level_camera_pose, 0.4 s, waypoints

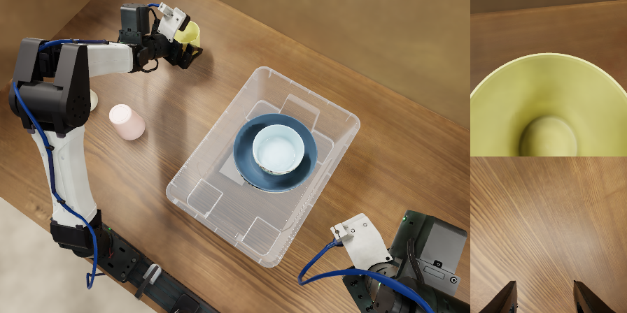R 224 552 -26, 23 97 11, 87 -25 43, 40. L -151 706 582, 57 56 60, 73 -1 -69, 94. Camera 755, -2 95 32, 100 2 0
R556638243523597511587475543040 L462676396557556560573499431094

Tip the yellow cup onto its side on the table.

L462677396555557561574500433090
